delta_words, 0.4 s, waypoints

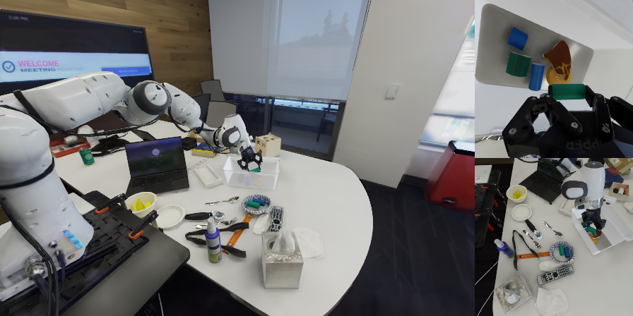R 88 558 933, 35 93 4, 93 -36 11, 59. Camera 654, -1 46 89, 100 2 0

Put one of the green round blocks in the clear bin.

R right 6 down 24 away 6 tipaway 2 cw 1 tipright 1 close 40
